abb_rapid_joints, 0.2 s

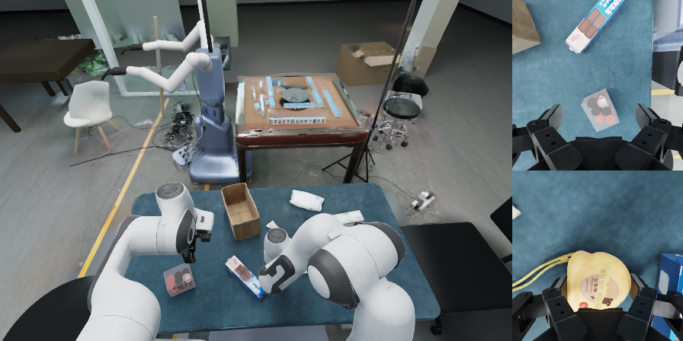R joints 23 17 7 -149 -8 166 126, 367 -30 21, -1 0 -100, -72 70 0, 67. L joints 0 -42 1 -153 0 113 45, 332 256 323, 2 -1 -100, -100 -1 -2, 85. Camera -87 25 1148, 70 2 -72, 2 -100 -1
T_ROB_R: MoveAbsJ [22.6,16.9,6.7,-149.4,-7.9,165.7,125.7], vmax, fine, tool0;
T_ROB_R: g_MoveTo 67.4;
T_ROB_L: MoveAbsJ [0.1,-41.6,1.0,-153.3,0.1,112.9,45.4], vmax, fine, tool0;
T_ROB_L: g_MoveTo 84.9;

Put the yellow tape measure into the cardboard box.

T_ROB_R: MoveAbsJ [20.8,9.8,9.3,-150.4,-4.5,159.7,123.1], vmax, fine, tool0;
T_ROB_R: g_MoveTo 27.4;
